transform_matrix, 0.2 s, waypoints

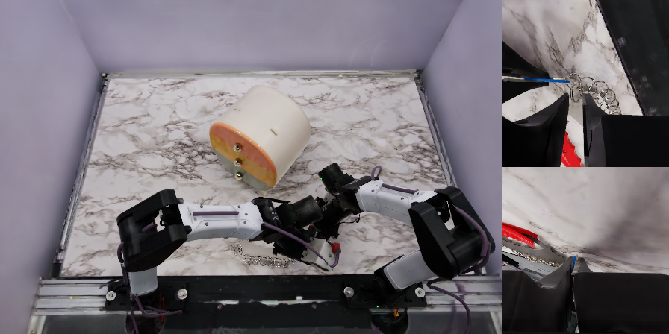R 143 -116 18, -9 45 -89, -43 -82 -37, 4. L 101 -82 43, -16 -50 -85, -89 45 -10, 17. Camera -164 38 965, 49 0 -87, -1 -100 0
right matrix: 0.899 -0.430 -0.088 0.143 -0.349 -0.823 0.448 -0.116 -0.265 -0.372 -0.889 0.018; gripper: 0.004
left matrix: -0.434 -0.887 -0.157 0.101 -0.742 0.450 -0.497 -0.082 0.512 -0.100 -0.853 0.043; gripper: 0.017

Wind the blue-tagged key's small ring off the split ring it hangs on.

right matrix: 0.897 -0.430 -0.102 0.145 -0.345 -0.826 0.447 -0.118 -0.276 -0.366 -0.889 0.018; gripper: 0.000
left matrix: -0.435 -0.887 -0.154 0.103 -0.746 0.451 -0.491 -0.078 0.505 -0.099 -0.858 0.029
